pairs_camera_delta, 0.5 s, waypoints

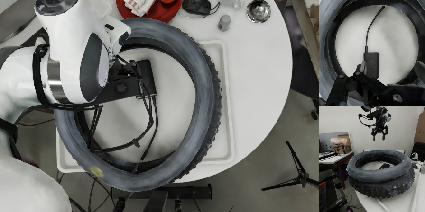R -108 -47 735, 13 33 93, -98 21 6, 83. Camera 1045, -9 -9 -99

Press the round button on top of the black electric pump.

position x=-5 y=+21 z=-41 rotation rx=-2.4 ry=+0.6 rz=+0.2
